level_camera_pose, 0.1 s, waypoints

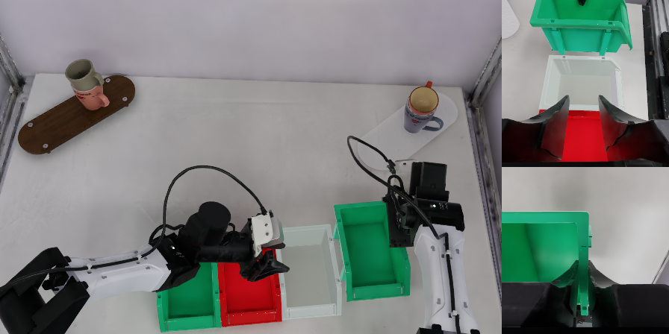R 284 1055 467, -4 90 44, 100 0 9, 10. L 58 1063 431, 94 33 12, 13 -1 -99, 41. Camera 1196, 0 86 51, 100 0 0
R571764367496590544600500509010 L514766358594533512513499401041

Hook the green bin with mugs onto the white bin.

R571765366496590543600500509000 L514766358594532512513498401042
